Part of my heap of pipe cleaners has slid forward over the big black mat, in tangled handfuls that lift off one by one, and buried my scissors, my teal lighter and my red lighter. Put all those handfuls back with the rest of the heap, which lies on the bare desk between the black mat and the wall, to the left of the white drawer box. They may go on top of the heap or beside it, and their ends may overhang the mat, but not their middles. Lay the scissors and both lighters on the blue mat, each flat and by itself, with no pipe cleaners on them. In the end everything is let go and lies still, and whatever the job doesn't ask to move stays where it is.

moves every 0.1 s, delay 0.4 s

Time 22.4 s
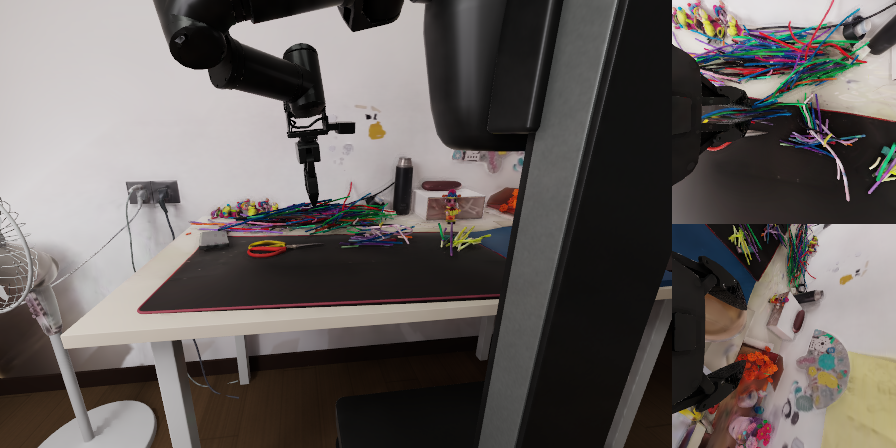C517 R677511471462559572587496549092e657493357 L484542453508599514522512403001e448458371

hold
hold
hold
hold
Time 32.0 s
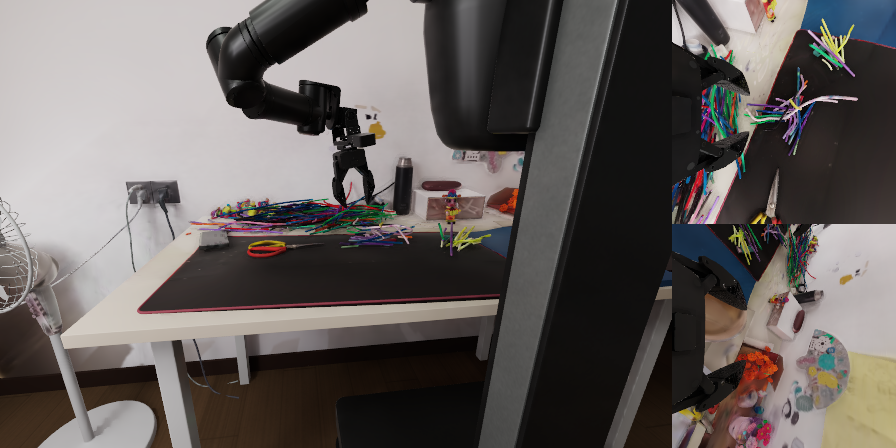C517 R677511471462559572587496549092e657493357 L517549468517598504409517461070e456470401

L505524500
L503518501
L503516500
L502509499499500500460
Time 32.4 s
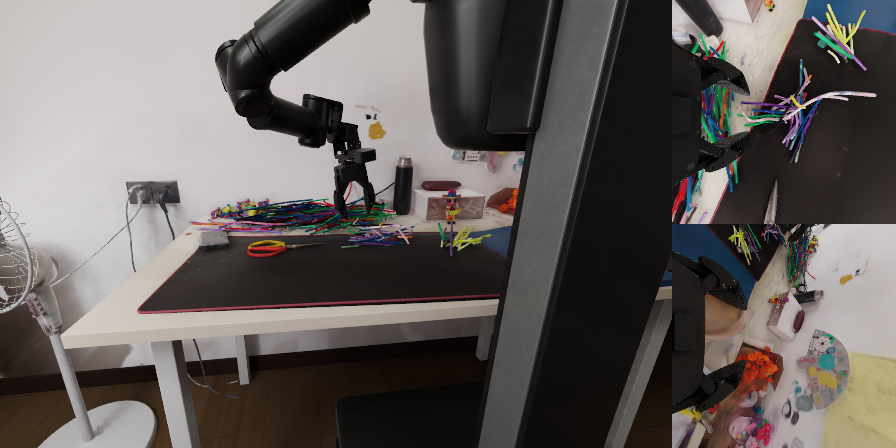C517 R677511471462559572587496549092e657493357 L518560469518598503409518461070e459474402

L501503499499500500460
L500500500500500500460
L500499501500500500460
L500499501500500500460
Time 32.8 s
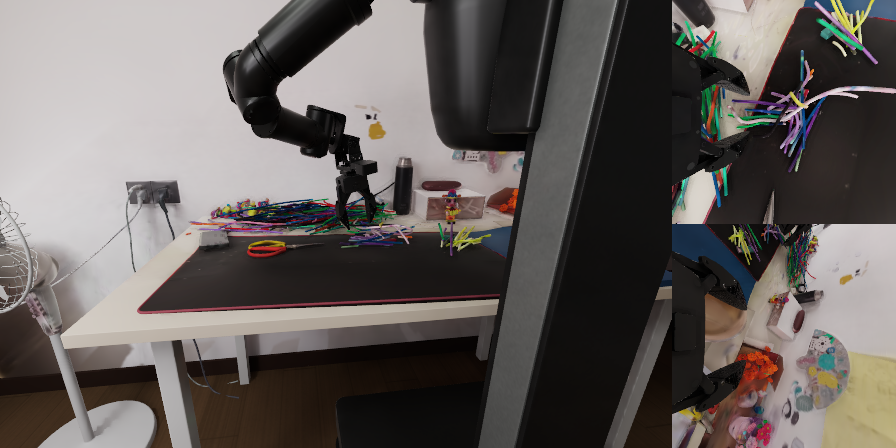C517 R677511471462559572587496549092e657493357 L519566469518598503410517461067e461477403

L500500501500500500460
L500492501
L500484501
L499471502
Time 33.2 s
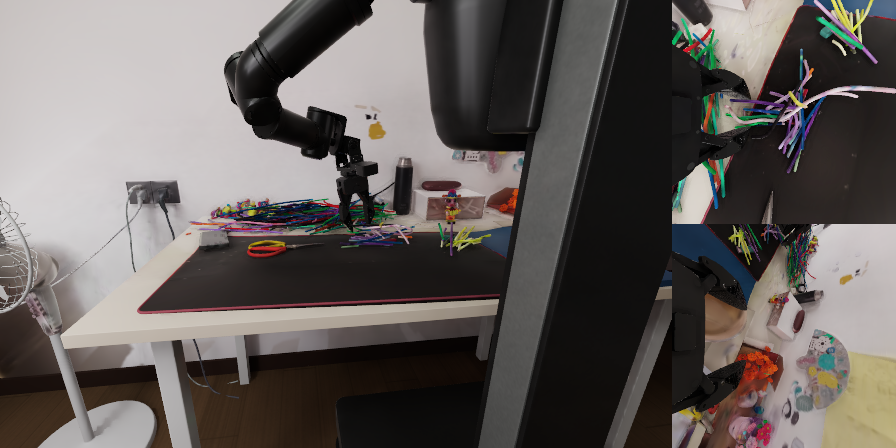C517 R677511471462559572587496549092e657493357 L519566469518598502409517461051e461477403

L498463503501499502490
L499454504500499504490e496495500
L500450503498498506490e499497505
L502461504499498504490
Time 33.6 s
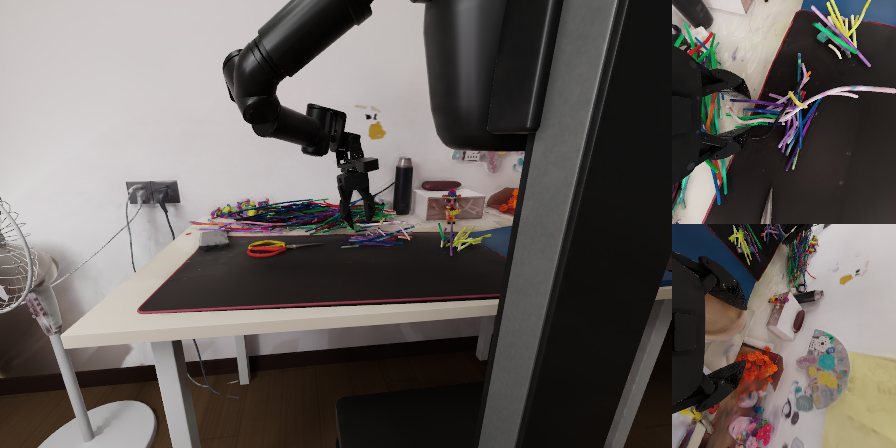C517 R677511471462559572587496549092e657493357 L520562468518598501409517461051e461476403

L503473503500499502490
L501487502
L501495502
hold
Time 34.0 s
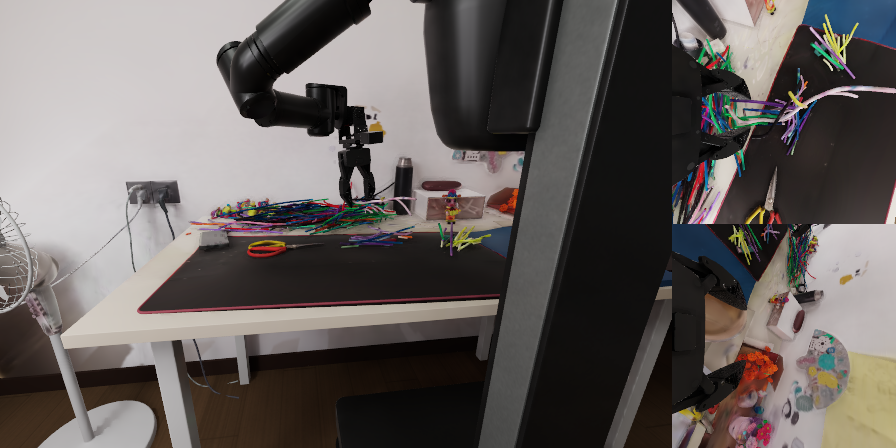C517 R677511471462559572587496549092e657493357 L519546468511599499409510459051e459474404

hold
L491499503500496500490
L483499506500491500490
L462499511500481501490
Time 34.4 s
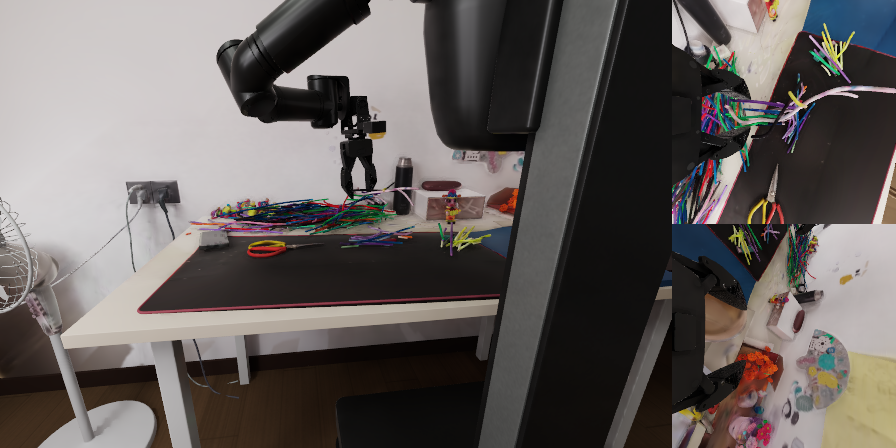C517 R677511471462559572587496549092e657493357 L519541468510600499410509458051e459473404

L448499514499474501490
L436499517498469501490
L435499518499468501490
L434499518499468501490
L435499517498468500490
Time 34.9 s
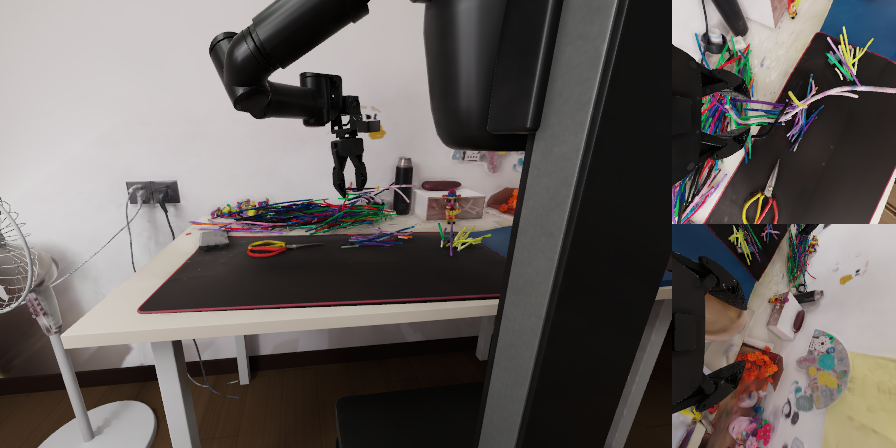C517 R677511471462559572587496549092e657493357 L510540472510600501419508442051e456470402

L434498517498468500490
L435498518499468500490
L435498519500475500490
L436497520500482500490
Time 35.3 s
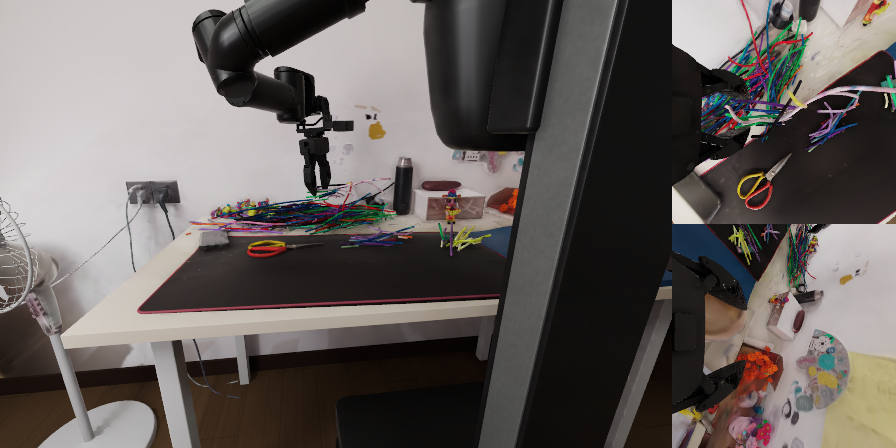C517 R677511471462559572587496549092e657493357 L482540480509600502457506410051e452464397

L436497520500490500490
L436497520500494500490
L445504516500496500490
L457510513500496499490
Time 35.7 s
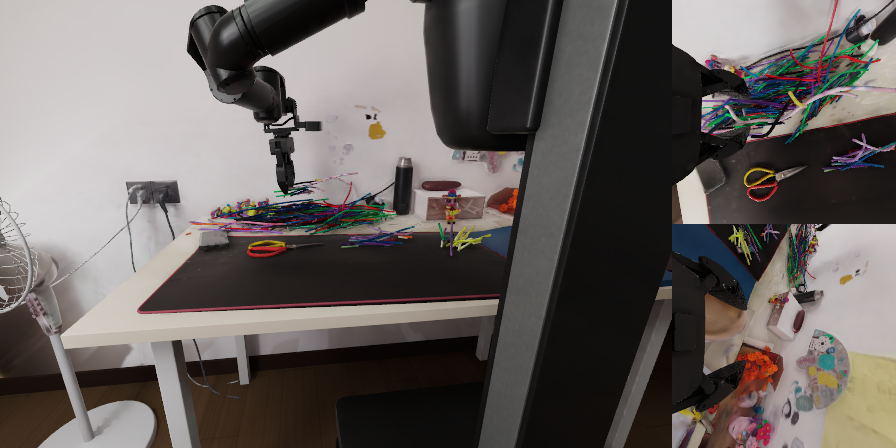C517 R677511471462559572587496549092e657493357 L459540487507600503488504401051e452463399

L476521508
L488527505
L497527501
L500523500
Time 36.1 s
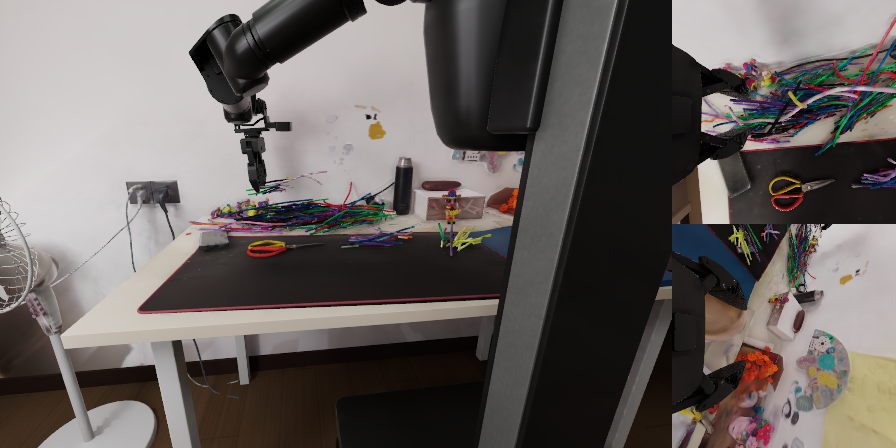C517 R677511471462559572587496549092e657493357 L436540494507600504495504400051e455463410

L500512500
L500504500
hold
hold
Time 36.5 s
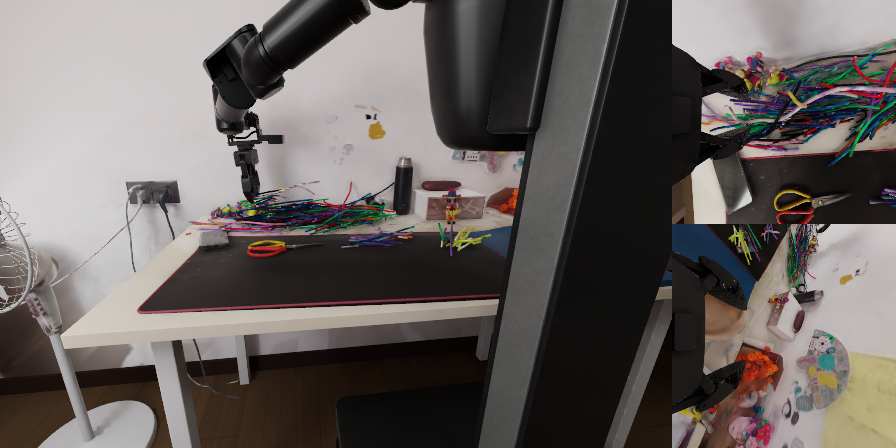C517 R677511471462559572587496549092e657493357 L431551495508600504497505400051e461463420

hold
hold
L500500500500500500520
L500500500500500500520
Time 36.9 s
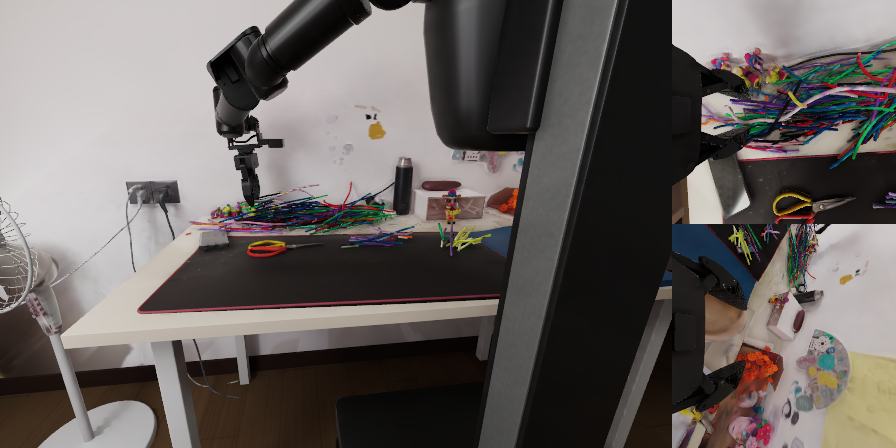C517 R677511471462559572587496549092e657493357 L431552495508600504497504400051e462463421

L500500500500500500518
L500500500500500500509
hold
hold
